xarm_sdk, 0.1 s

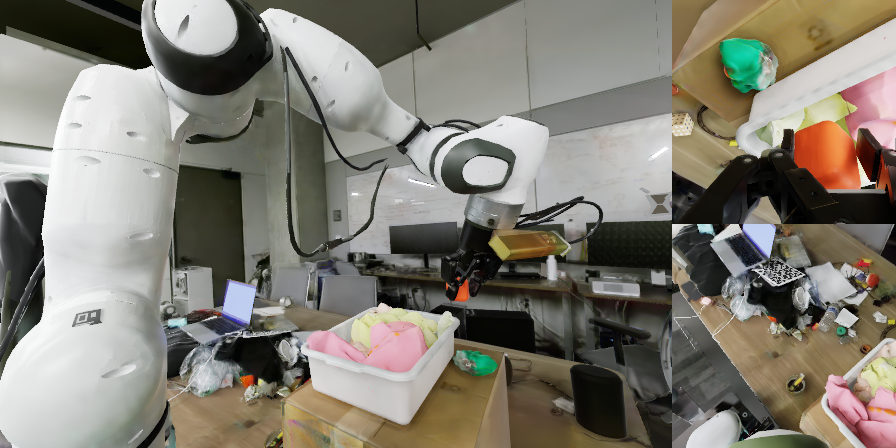R 536 -249 464, 24 36 -90, -82 57 1, 48. Camera -89 -382 616, 81 58 1, 58 -81 -6
arm.set_servo_cartesian([535.9, -249.4, 464.4, 179.5, 26.0, -124.7])
arm.set_gripper_position(465)

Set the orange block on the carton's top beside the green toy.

arm.set_servo_cartesian([535.4, -280.0, 437.9, 180.4, 27.8, -123.3])
arm.set_gripper_position(73)
